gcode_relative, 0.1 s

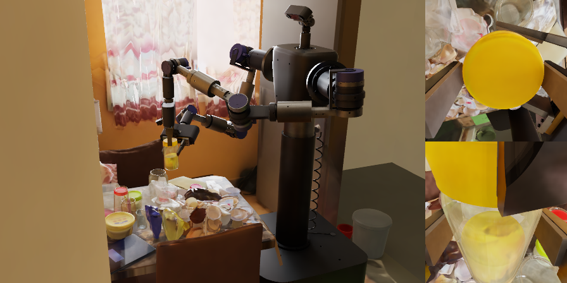R 552 -22 249, 54 77 -33, 82 -57 1, 59. L 553 -21 302, 0 0 -100, -31 -95 1, 61. Camera 978 1677 932, -32 -88 -34, -94 34 0

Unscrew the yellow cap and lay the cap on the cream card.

T1 G91 G1 X0.0 Y0.0 Z0.0 A0.0 B0.0 C0.0 S51.4
T2 G91 G1 X-0.2 Y-0.2 Z0.8 A0.0 B0.0 C10.3 S56.6
